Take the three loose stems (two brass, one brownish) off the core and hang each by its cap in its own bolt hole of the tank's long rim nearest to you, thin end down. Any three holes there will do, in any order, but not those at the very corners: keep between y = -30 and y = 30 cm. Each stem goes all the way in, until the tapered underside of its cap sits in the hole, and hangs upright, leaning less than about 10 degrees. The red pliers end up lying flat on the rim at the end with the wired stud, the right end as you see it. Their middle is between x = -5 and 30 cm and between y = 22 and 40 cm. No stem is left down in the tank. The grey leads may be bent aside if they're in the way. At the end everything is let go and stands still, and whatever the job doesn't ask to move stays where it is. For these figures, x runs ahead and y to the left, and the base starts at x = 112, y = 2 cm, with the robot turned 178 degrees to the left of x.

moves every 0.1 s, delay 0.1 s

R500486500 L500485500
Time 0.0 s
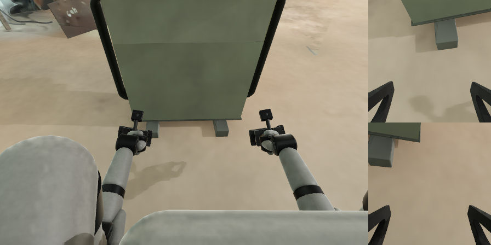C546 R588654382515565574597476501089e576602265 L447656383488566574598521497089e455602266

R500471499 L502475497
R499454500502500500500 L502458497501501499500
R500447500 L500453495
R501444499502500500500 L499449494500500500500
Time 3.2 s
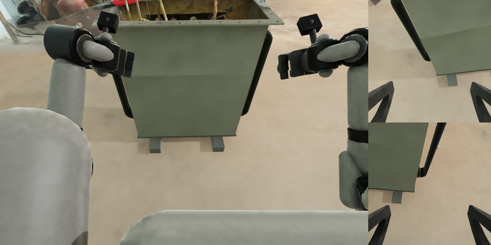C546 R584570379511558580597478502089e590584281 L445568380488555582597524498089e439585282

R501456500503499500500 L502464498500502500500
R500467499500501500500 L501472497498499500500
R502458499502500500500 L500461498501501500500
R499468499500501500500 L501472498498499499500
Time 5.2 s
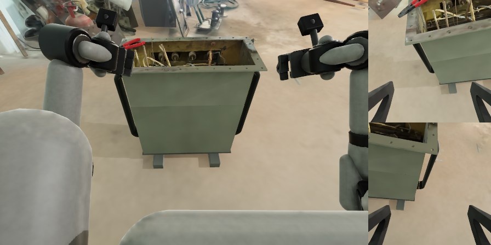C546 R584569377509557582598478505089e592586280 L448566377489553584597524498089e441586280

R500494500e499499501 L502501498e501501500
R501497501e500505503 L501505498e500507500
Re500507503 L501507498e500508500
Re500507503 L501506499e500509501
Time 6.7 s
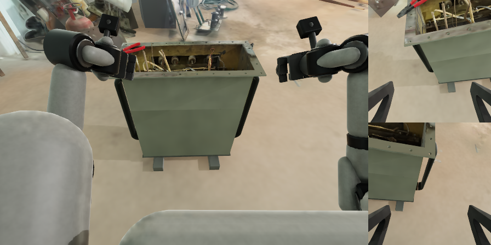C546 R583571379510557582598478503089e590588281 L448570380490555583597523496089e440587283

B519496501
B519496501
B519495500
B519495500
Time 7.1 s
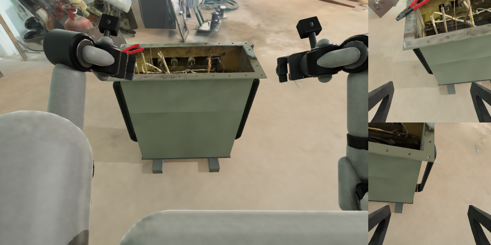C546 R584572378509557582597478505089e592588280 L448570377488555583597523498089e442588279

B519495500
B518495501
B518496501
B518496501
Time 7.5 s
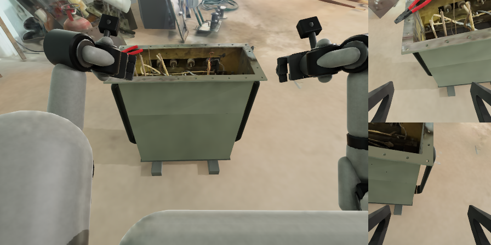C546 R585570378510557582598478504089e592587280 L449569378489555583597523497089e442587281

B518496501
B519495501
B519495501
B519495500
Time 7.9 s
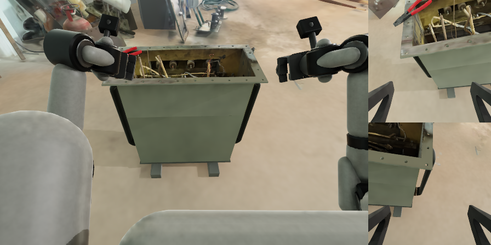C546 R584569380510557582598478503089e591586282 L449568381490555583597523497089e441586283

B519495500
B519496501
B519496501
B518496501
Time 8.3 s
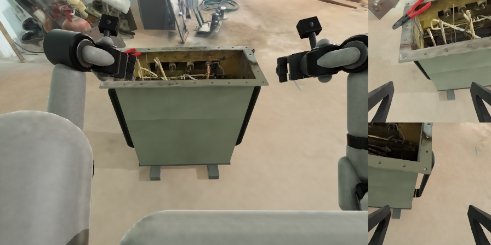C546 R586566377510557582598478503089e593583279 L450565377489555583597523497089e443583280

B518495500
B518495501
B519495501
B519495500
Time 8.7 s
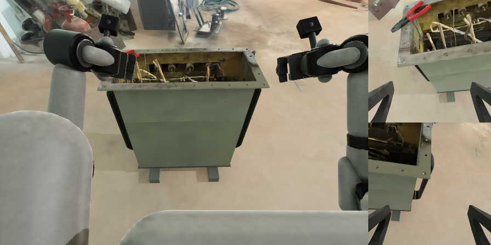C546 R584571378510557582598478503089e591587281 L448570379490555583597523497089e441587282

B519496501
B519496501
B518496501
B518495501
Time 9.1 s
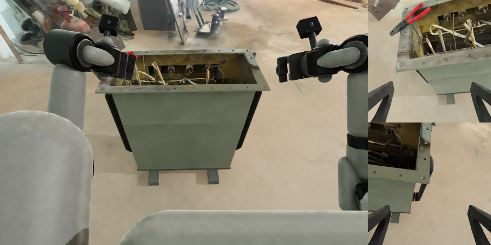C546 R582572379510557582598478503089e589589281 L447571380490555583597523497089e439589283

B518495501
B519495500
B519495500
B519496501
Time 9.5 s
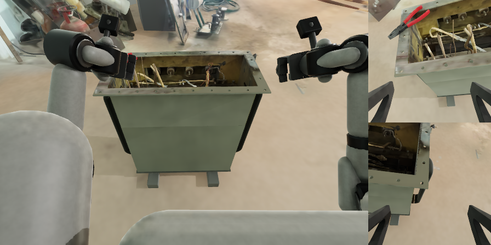C546 R584572377510557582598478503089e590588279 L448570378490555583597523497089e440588281

B519496501
B519496501
B519495501
B518495501
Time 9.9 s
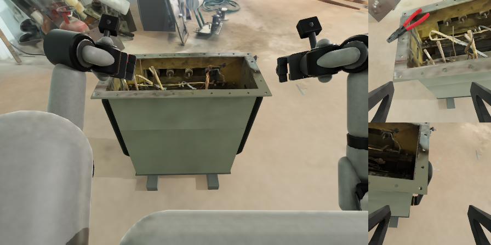C546 R582570377510557582598478503089e589587279 L446569378489555583597523497089e439587280

B518495500
B518495500
B519496501
B519496501
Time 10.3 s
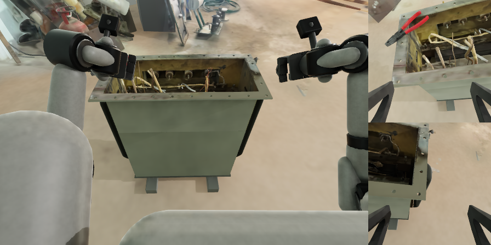C546 R582572378510557582598478504089e589588281 L447570379489555583597523497089e439588281

B519496501
B519495501
B518495500
B518495501
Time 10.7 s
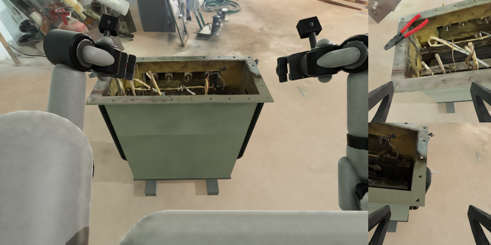C546 R582570376510557582598478503089e589587278 L447569377490555583597523497089e439587280

B518495501
B519496501
B519496501
B519496500
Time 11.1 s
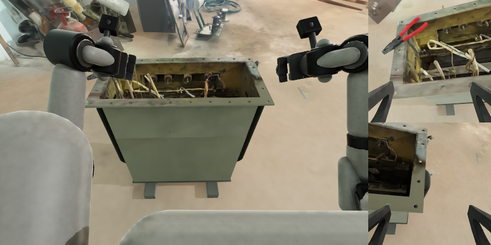C546 R583571377510557582598478504089e591587280 L448569378489555583597523497089e441587280

B519495500
B519495501
B519495501
B518495501
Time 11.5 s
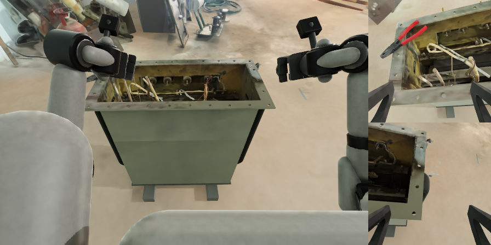C546 R583569379511557582598478502089e589586281 L447568381490555583597523496089e439586284

B518496501
B518496501
B518496501
B519495501
